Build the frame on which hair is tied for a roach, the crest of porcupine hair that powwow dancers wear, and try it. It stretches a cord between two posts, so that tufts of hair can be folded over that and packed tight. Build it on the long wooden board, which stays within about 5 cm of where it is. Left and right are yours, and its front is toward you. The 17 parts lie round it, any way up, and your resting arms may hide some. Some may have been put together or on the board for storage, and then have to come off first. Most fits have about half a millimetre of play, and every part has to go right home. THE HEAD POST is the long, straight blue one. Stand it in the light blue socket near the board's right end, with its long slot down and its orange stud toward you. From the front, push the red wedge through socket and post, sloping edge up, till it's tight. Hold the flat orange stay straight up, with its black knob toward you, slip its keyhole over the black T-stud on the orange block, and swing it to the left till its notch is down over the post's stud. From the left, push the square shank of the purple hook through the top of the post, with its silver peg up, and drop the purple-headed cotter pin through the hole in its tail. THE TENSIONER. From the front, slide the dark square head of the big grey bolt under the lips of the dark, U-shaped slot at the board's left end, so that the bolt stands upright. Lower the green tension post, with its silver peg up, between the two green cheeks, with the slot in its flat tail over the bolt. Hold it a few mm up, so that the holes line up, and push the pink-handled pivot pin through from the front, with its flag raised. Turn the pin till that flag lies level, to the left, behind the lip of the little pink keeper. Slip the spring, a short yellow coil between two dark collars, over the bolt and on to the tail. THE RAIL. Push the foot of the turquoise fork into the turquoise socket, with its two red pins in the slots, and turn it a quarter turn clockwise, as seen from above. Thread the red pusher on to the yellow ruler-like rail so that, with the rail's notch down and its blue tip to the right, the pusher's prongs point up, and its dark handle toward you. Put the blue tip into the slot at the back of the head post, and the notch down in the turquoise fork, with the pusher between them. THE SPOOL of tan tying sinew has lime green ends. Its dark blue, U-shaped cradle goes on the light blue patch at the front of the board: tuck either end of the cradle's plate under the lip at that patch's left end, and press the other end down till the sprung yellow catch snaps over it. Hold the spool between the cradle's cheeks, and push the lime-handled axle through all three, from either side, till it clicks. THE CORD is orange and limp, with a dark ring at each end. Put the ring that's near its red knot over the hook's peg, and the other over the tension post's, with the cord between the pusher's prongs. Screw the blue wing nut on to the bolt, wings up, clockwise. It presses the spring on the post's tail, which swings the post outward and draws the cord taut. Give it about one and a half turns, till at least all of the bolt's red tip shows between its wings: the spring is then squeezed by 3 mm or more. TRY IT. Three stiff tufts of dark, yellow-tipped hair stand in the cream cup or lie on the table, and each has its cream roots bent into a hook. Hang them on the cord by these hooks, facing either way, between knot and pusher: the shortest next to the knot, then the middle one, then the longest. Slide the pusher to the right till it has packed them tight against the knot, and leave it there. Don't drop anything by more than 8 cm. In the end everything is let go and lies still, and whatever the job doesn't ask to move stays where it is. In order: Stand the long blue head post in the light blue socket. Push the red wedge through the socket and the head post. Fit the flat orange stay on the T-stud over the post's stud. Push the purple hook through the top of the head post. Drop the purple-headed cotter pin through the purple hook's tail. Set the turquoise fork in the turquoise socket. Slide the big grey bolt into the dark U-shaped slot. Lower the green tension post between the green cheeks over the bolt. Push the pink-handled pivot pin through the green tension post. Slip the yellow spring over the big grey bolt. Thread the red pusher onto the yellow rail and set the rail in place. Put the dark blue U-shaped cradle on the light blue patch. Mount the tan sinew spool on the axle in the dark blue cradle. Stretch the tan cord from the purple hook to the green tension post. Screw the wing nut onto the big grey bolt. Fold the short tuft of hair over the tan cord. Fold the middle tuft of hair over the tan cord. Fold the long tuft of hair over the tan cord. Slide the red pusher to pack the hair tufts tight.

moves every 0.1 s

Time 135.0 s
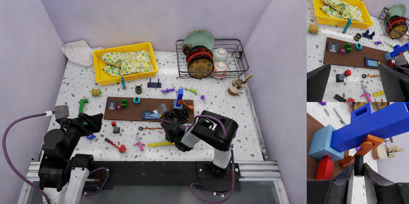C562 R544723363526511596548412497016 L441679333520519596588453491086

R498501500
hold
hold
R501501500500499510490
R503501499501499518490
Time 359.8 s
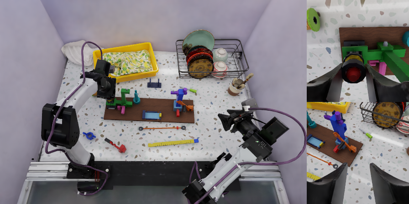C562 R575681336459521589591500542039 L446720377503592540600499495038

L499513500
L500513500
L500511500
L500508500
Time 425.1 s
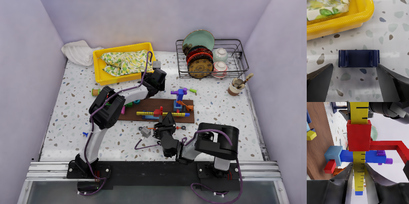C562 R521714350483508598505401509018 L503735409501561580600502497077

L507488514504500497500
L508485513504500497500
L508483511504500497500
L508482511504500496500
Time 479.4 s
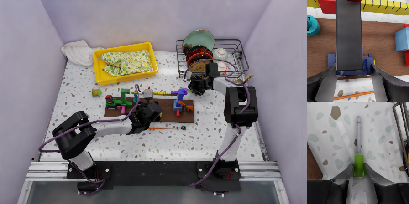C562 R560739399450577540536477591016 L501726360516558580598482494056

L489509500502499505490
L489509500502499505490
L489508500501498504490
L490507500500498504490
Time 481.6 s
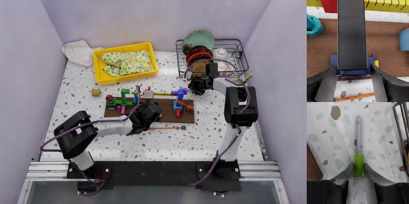C562 R560739399450577540536477591016 L500728360513558581599487494056

L494505500500496516490
L495506500500497516490
L496506500501498516490
L497506500501499513490
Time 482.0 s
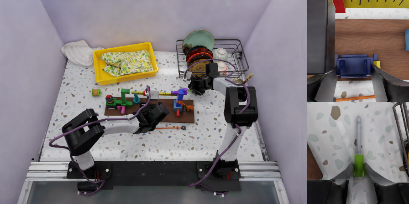C562 R560739399450577540536477591016 L501729360504558581600499495056

L499505500501499510490
L501505500500499508490
L502505500500500508490
L502505500500500507490
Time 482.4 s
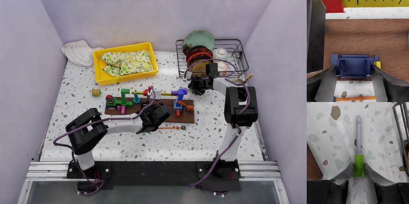C562 R560739399450577540536477591016 L501729360501558581600503497056

L502505500500501505490
L502505500500502505490
L502505500500502504490
L502504500500502504490
L502505500500502504490
L502504500500502504490
L502505500500502504490
L502505500500502504490
L502504500500502504490
L502504500500502504490
L502505500500502504490
L502504500500502504490
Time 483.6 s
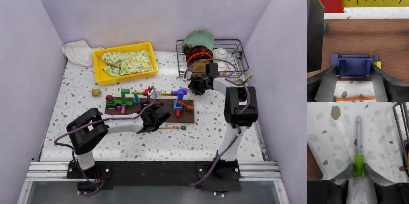C562 R560739399450577540536477591016 L501729360500558581600504497056

R502491492493502499490 L501502500500501502514
R505481483487504498490 L499499500500500500514
R510469477484507497490 L499499500500500500513
R515460475486509497490 L505496501500500496500
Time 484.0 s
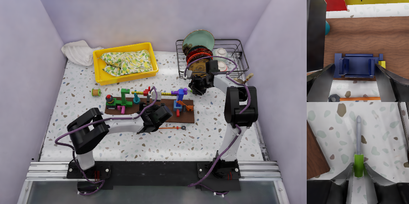C562 R560737396451581533537484592016 L499730360497558581600508498070

R514462477490509497490 L506496501500500496500
R514457477493509497490 L504494495500500495500
R514454479496510497490 L502492490500499494500
R514452479496510497490 L501490486499498493500
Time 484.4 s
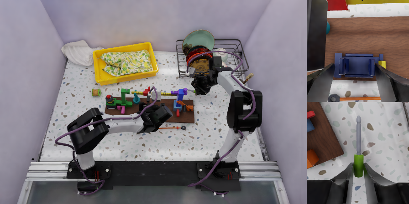C562 R563727389455585528543493590016 L499730360497558581600508499071

R512448480499510497490 L499487478499498494500
R510446482501510496490 L498484471499499495500
R508447482502509496490 L496481466498500497500
R505447482504508497490 L493479465496501498500
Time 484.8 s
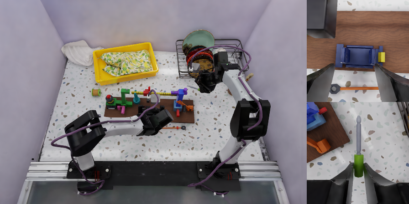C562 R565714384459586531548491587016 L499728355496559581600506500071

R502447483505508497490 L492479467494501497500
R500448482506507498490 L505476473495500489500
R495447482508505498490 L515468480494498479500
R491448481510504499490 L518463484492497474500
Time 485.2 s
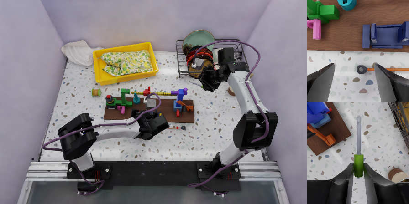C562 R566699379463585539554485583016 L485726345483564575596526499071

R488449481511503500490 L519461488490496470500
R482446477514500501490 L516453492487493465500
R475443473517498503490 L514447497486490461500
R469452471518493504490 L513443502488488459500
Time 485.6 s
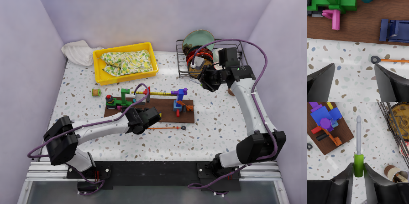C562 R560684371461578549552475582016 L476718343481574564598519506071

R465464470517491505490 L514444504490487459500
R471481477513492504490 L520453504493490462500
R469498484511490504490 L521457508495490463500
R466506488511488504490 L520457512497489463500
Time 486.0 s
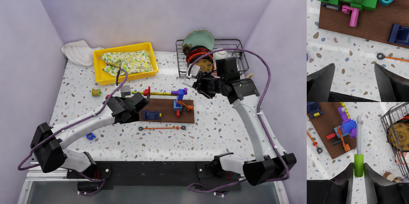C562 R551680361453572552543468584016 L468710343482583553598508519071

R468508491511488504490 L523456515500489464500
R468510493512487504490 L523454520503489464495
R468512498513487504490 L523454522505489464495
R467517499512486503490 L521456525505488465500
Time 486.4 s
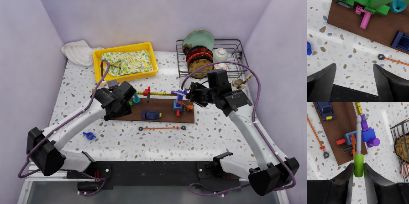C562 R544686356447570549535465587016 L462705345483588545595502532066

R466521500512485502490 L519456529507487466500
R467521502514486502490 L520456532508487466500
R468521502515486503490 L519457534510488467500
R469521502515487503490 L518459537510487468495
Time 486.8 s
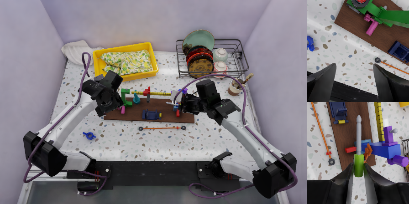C562 R535700352441569542521462590016 L454700349486592537586493550065

R470520504516488503490 L517462540511487470495
R470519504516488502490 L517464542511487471500
R473521503515489502490 L512469548511485471500
R475523503514489501490 L508471552511484471500
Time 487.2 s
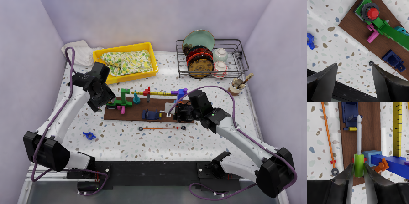C562 R529711348437567539510457590016 L447698355488594531575488565061

R481516506513492501490 L512472549513487474500
R488514513510494501490 L511474552514487474495
R493510519508496501490 L509476555515486474495
R495506520507497502490 L511475554516487476500
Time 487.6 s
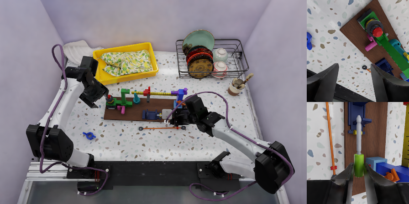C562 R526718349436567537504454589016 L440700360492597524562486577057

R500509520504499501490 L505478558516485476500
R504509520503500501490 L506481560517486477500
R503507518 L507479559519487478500
R501504514503500501490 L502484563520485478500
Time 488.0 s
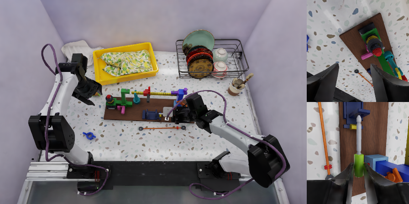C562 R528722352437568538505455589016 L434703365496598517549487586057

R497499509504498502490 L501486566521485478500
R495496507504498502490 L502485567522486479500
R495496506504498502490 L499490570523485480500
R496497506504499502490 L498491572525485480500
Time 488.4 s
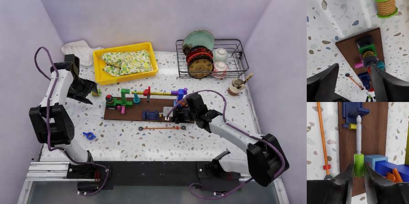C562 R529723353437568538504455589016 L428710371502599513532487594057

R496497506504499502490 L498490572526486481500
R496497505503499502490 L496497570526485482500
R497499503 L496500566525486482500
R499499502 L498501563525486483500
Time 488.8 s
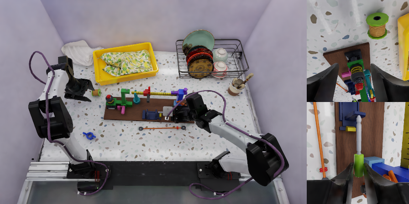C562 R528722354436566539504452588016 L422716378507598517519482597057

L502496557524489485500
L504493552523492487500
L507490547522494489500
L507489544521495489500
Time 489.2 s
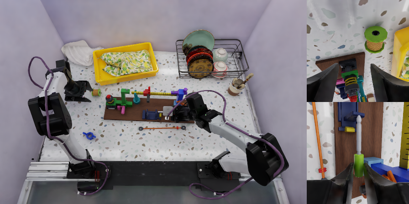C562 R527722355435566539504452588016 L419723381511598519508480598057

L507490541520495490500
L507488541520495490500
L507486541520496491500
L508485542521496491500
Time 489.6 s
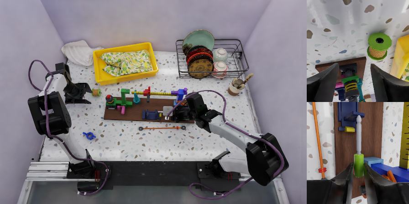C562 R527722355435566539504452588016 L418727381512598518504481598057

L507485541520496491500
L508486540520496491500
L508484541520497492500
L509481542521498492500
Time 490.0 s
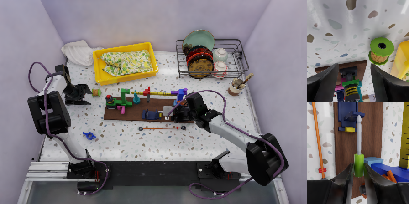C562 R528722355435566539504452588016 L417729380513598518502482598057

L510479542521498493500
L510477542521498493500
L510477541520498493500
L510477541520498493500
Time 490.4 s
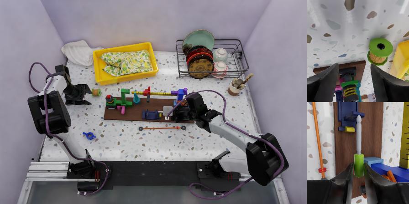C562 R528722355435566539504452588016 L417729381514597519500481598057

L509477540520499493500
L508479536518500495500
L506481531516501496500
L504483526514502498500
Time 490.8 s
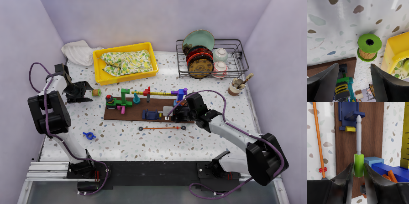C562 R528722354436566539504452588016 L419728385518595526496474597057

L501485521512502500500
L499488516509502501500
L498490511506501502500
L498492506504501502500
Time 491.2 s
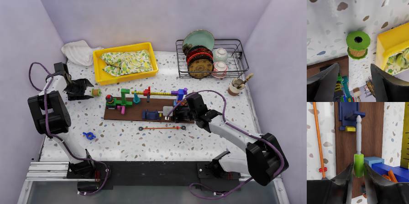C562 R528722354436566539504452588016 L419726390520592534496467594057

L498493503
L499495501
L499498499
hold
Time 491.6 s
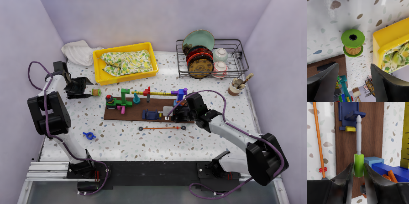C562 R528722354436566539504452588016 L419724391519591536497464593057

L499502498
L499503498
L499503498
L499502498
L499502498
L499502498
L499502498
L499502498
L499502498
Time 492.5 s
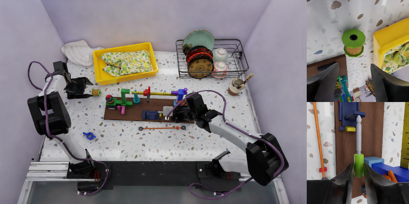C562 R528722354436566539504452588016 L419724391519592536497464593057

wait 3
R499502503501500501490 L503511507501501500500
R498503505502500501490 L506520513502502500500
R498504505 L506520513
R497506506502499502490 L508528513
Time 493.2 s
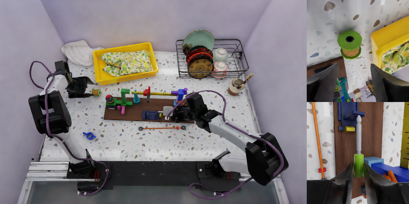C562 R528722355436566539505452588016 L420725393518591537499462593057

R498508506 L508532509499501499500
R498508506 L506530507
R497507505 L506531503497500499500
R496506505503499501490 L505530499495499499500
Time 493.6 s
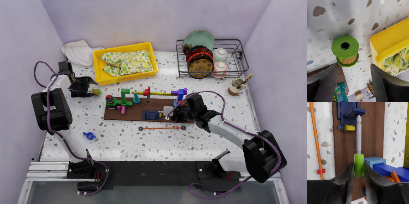C562 R528725356435565540505452588016 L421729396519590538501461592057

R497505505503499501490 L506530497495499498500
R497505504503499501490 L506529496494499498500
R498506504 L505526495495499498500
R499508503502499500490 L504523494495499498500
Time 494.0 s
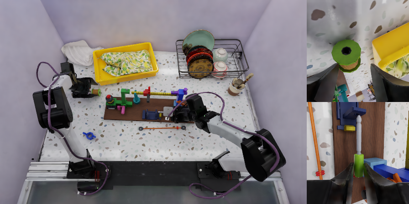C562 R528726356435564540506451587016 L422732396519591537502462592057

R500510503 L504520495496498498500
R500509503500499500490 L503519494496498498500
R500506503 L503519494496498498500
R498503503 L504519494496498498500
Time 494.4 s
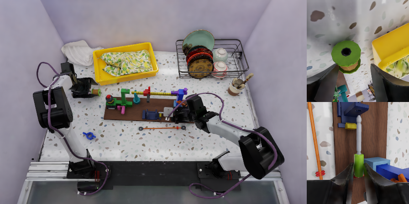C562 R529728356435565540506452588016 L422732397519591537502462592057

R498502502 L504518494496499498500
R498502501 L503512496497499499500
R498502501 L501505499
R498502501
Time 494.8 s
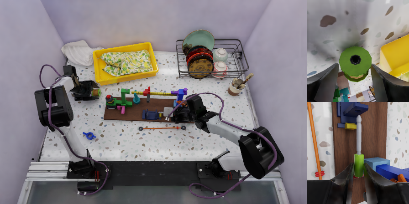C562 R528728357435565540506452587016 L423737395520592534500465594057

R498502501 L499498501
R499502500
R500502499 L500498499
R500502499 L500498499
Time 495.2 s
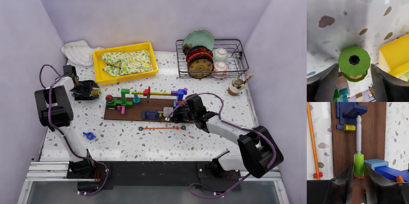C562 R528728357434564540505451587016 L423737395520592534500465594057

R501502499 L500498499
R501502499
R501502499
R501502499
R501502499
R501502499 L500498499500500500465
R501502499 L500498499500500500465
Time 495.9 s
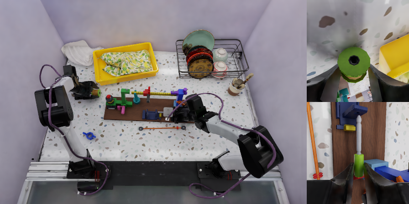C562 R528728357434564540505451587016 L423737395520592534500465594047

R501502499 L500498499500500500475
R501502499 L500498500500500500476
R501502499 L500498500500500500476
R501502499 L500498500500500500476
R501502499
R501502499
R501502499
R501502499
R501502499
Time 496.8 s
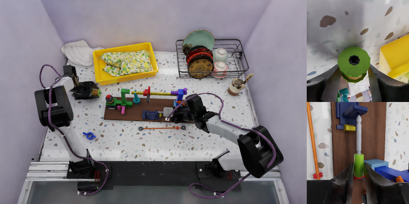C562 R528728357434564540505451587016 L423737395520592534500466594046

R501502499
R501501499
R501501499
L500499501
L499498502
L499498502
L499499501
L499499501
L500499501501500500514
